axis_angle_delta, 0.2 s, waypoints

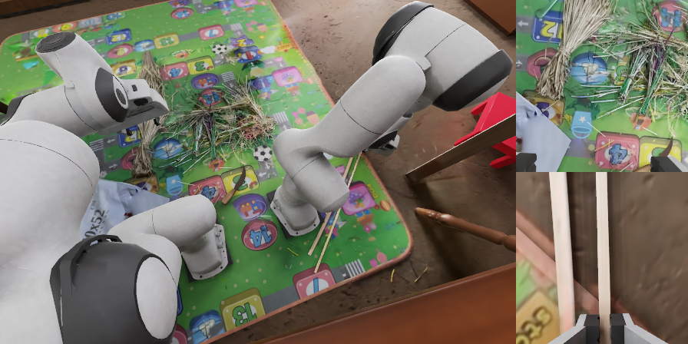R 81 -623 15, 0 2 -100, -77 -64 -2, 7. L 334 199 334, 3 -2 -100, 2 -100 2, 78. Camera -139 6 860, 34 -14 -93, -39 -92 0

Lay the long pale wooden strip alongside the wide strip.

right position: -0.6 -0.4 0.1; rotation: -0.87 0.16 0.46 1.5; gripper: 0.0
